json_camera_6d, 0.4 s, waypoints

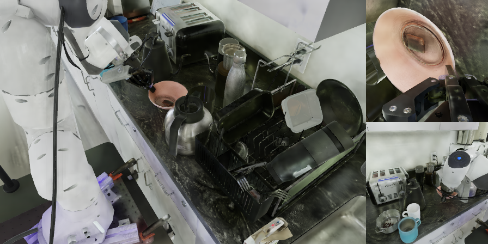R -123 -128 1110, 53 60 61, -79 9 60, 6. Camera 775, 0 -70 -71
{"arm": {"position": [-0.123, -0.128, 1.110], "rotation": [-0.305, 0.799, -0.519, -0.793, 0.089, 0.603], "gripper": 0.006}}

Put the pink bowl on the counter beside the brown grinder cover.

{"arm": {"position": [-0.113, -0.111, 1.121], "rotation": [-0.344, 0.757, -0.555, -0.815, 0.053, 0.578], "gripper": 0.000}}
